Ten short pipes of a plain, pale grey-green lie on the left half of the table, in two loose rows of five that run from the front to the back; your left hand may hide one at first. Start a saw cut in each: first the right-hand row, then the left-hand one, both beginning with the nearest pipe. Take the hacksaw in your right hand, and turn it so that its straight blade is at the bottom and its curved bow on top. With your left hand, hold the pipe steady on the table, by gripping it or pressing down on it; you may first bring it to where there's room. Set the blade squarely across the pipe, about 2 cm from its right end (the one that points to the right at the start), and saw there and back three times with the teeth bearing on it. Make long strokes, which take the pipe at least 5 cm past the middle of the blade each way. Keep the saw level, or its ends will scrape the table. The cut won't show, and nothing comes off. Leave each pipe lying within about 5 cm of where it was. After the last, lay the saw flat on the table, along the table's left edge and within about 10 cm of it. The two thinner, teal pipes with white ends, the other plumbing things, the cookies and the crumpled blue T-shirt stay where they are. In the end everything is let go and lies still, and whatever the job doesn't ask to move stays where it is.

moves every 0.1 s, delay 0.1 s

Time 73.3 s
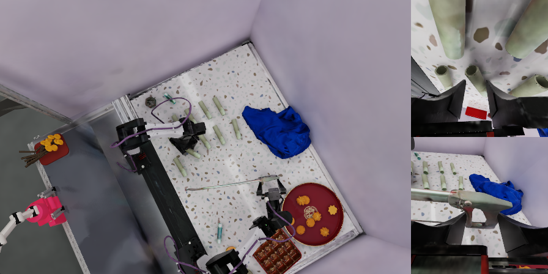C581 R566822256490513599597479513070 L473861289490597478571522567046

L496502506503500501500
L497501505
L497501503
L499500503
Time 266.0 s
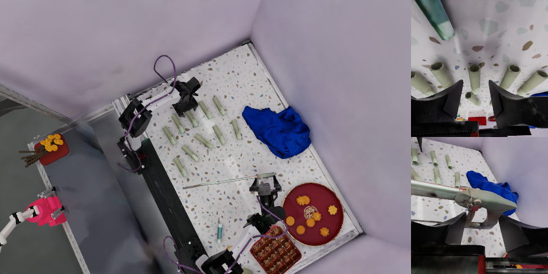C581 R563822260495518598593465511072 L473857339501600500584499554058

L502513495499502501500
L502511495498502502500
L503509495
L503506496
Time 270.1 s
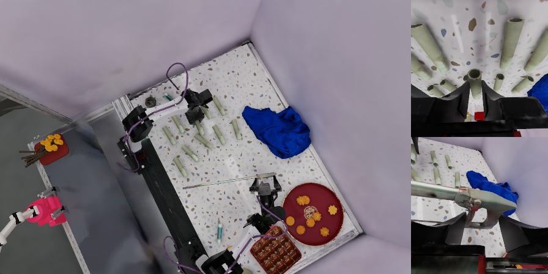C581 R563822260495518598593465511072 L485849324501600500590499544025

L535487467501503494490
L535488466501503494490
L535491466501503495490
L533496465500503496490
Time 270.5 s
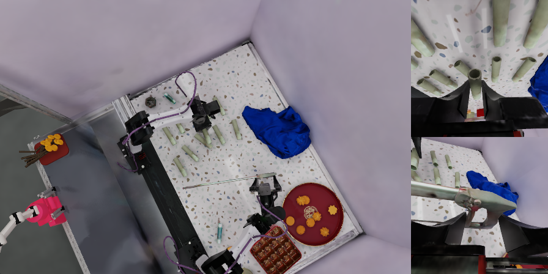C581 R563822260495518598593465511072 L495846313506600502593494537025

L533498466500503497490
L532498466500503497490
L533497466501503497490
L532496466501503497490
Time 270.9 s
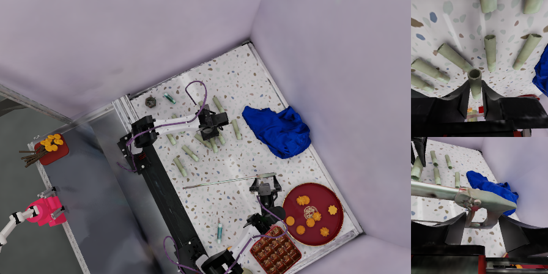C581 R563822260495518598593465511072 L504845303509600502595491531025

L531497466501503497490
L529497467501503498490
L527498468502503499490
L527498468502503499490
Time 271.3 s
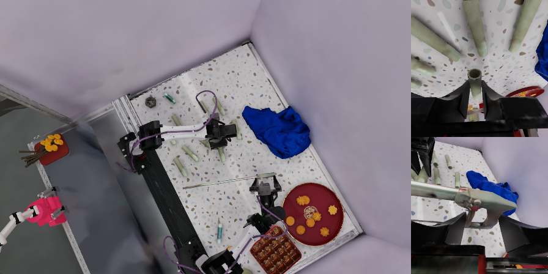C581 R563822260495518598593465511072 L514844292514599502596486524025

L527498467502503499490
L527499467502503498490
L524502467502503499490
L521507467502504500490
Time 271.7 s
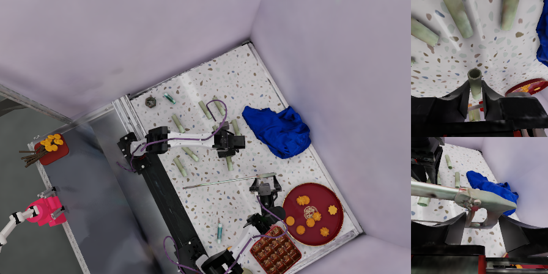C581 R563822260495518598593465511072 L524843282517598502597483518025

L515516469501502506490
L512524471500500510490
R501501501503500498490 L509530477499499511490
R502503503505500496490 L505533482499498511490
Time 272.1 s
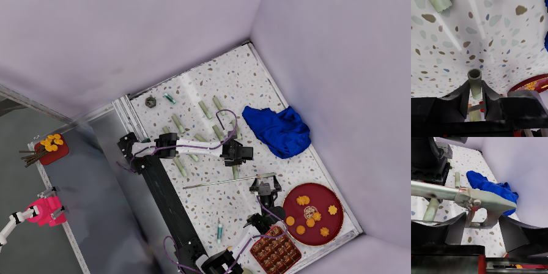C581 R563822260495518598593465511072 L532847272515599501598485513025

R501511502506499495490 L499530486499498510490
R501518503506499496490 L499525488499498508490
R502525502505499498490 L498520489498499506490
R501530503503499500490 L498516489498499505490
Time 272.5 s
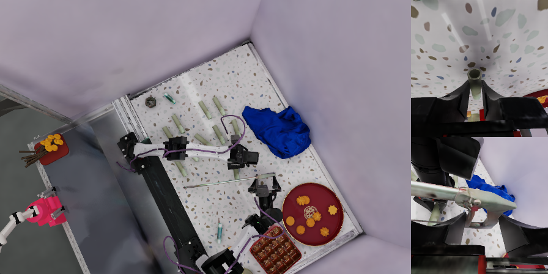C581 R563822260496513599591460509072 L533858269507600502599493514025

R500528502 L497511490498499504490
R499523502 L498508491499499503490
R499518502 L497506491499499503490
R499519502 L497507491499499503490
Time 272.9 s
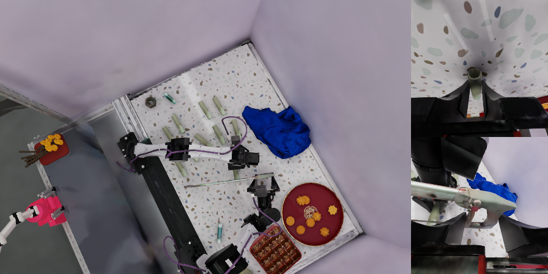C581 R563828260496511599591459508072 L533861269504600502599496514025

R499520501500498503490 L497507491498499503490
R499522501499498504490 L497507491498499503490
R498524500499498505490 L497507491498499503490
R498524500498499504490 L497507491
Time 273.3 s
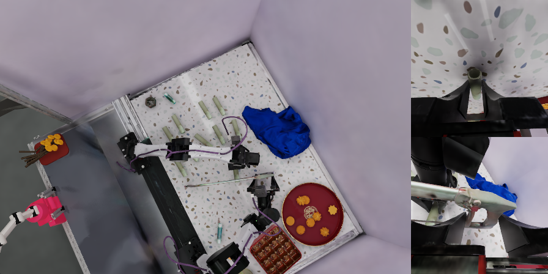C581 R563829260496510599591459508072 L533861269504600502599496514025

R498522499498499504490 L497507491
R498520499498499504490 L497507491
R499518500499499503490 L497507491
R499517500499499503490 L498507492
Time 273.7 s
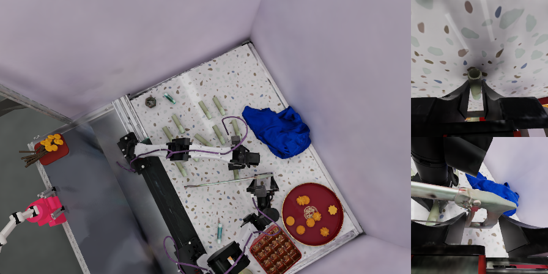C581 R562830260496510599591460508072 L533861269503600502599497514025

R499517500499499503490 L498506492
R499517500498499503490 L498506492
R498516500498499503490 L498506492
R498511499 L498506492
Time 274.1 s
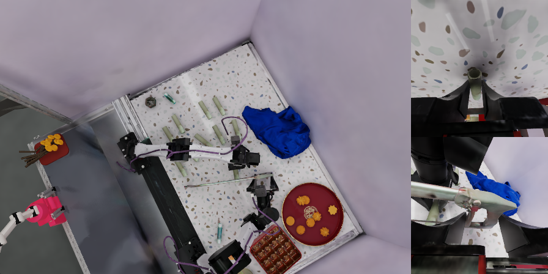C581 R563833260496511599592461508072 L533861269502600502599498515026

R498503500 L499505493
R499498500 L499505494
R500497501 L499505493
R500497500 L499505493
